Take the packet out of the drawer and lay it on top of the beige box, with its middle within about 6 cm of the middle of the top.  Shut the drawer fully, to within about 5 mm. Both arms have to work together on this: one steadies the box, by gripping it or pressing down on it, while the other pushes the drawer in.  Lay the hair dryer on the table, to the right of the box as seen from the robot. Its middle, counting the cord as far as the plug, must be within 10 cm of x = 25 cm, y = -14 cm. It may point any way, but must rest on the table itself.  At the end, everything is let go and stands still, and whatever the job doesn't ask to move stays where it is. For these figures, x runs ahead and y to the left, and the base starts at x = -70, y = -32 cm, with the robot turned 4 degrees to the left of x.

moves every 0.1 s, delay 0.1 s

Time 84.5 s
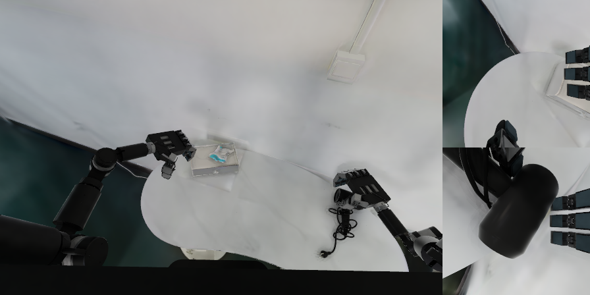C550 R644727367499600499456499410083e638637282 L448692381459590485514523596114e404641284 E500550

R500502500
R500502500
R500503501
R500504501
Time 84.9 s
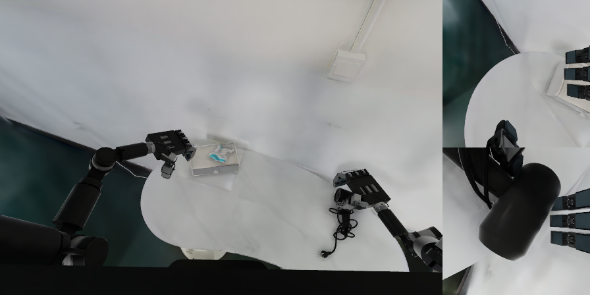C550 R644728367499600499456499410083e638637282 L448691381459590485514523596114e404641284 E500550

R501503500
R501504500
R500503500
R500504500
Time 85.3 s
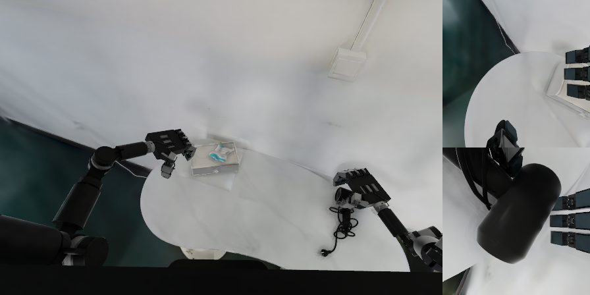C550 R644727367498600500456499410083e638637282 L448690381459590485514523596114e404641284 E500550

R501503500
hold
hold
hold
